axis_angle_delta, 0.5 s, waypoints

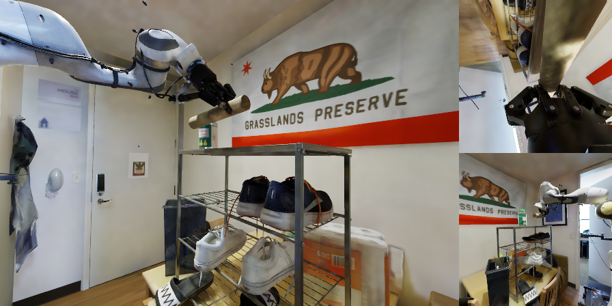R 628 -103 746, 41 -57 -71, 90 15 40, 34. Camera 264 -516 594, 65 76 3, 76 -65 2

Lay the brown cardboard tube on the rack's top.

position: 4.5 -10.0 -5.5; rotation: 0.56 0.13 -0.82 7.8; gripper: 0.0
